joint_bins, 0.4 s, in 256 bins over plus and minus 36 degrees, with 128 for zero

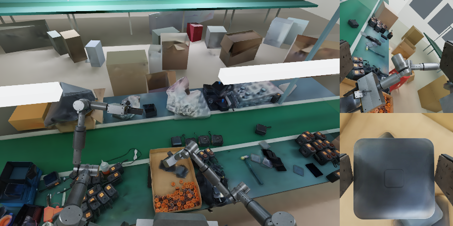R joints 149 -104 -105 -75 24 90 10, 512 31 122, 37 29 -88, 63 -78 0, 73. L joints 25 79 -107 -75 -96 90 -2, 561 205 558, 0 -99 -15, -77 -10 64, 78. Camera -120 46 1252, 70 -1 -71, 2 -100 3

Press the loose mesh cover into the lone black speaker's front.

132 152 151 173 103 93 164 225 128 128 128 128 128 128 128 254
